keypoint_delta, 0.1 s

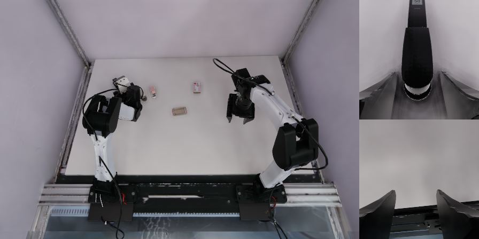R 224 825 455, 3 98 18, 99 0 -15, 52. L -322 937 675, -53 31 79, 83 -1 56, 58. Camera 957, -3 87 49, 100 3 0

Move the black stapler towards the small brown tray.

R500500500504500499496500501 L500500500497500497504500503
